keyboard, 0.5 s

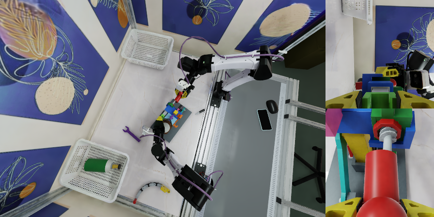R 103 695 247, -43 60 -67, -81 6 58, 28. L -19 694 105, 8 0 100, -3 -100 0, 28. Camera 847, -1 97 23, 100 1 0

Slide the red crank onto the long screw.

R> a1 r3 i3 e1 l2 x28 L> a1 s2 x28
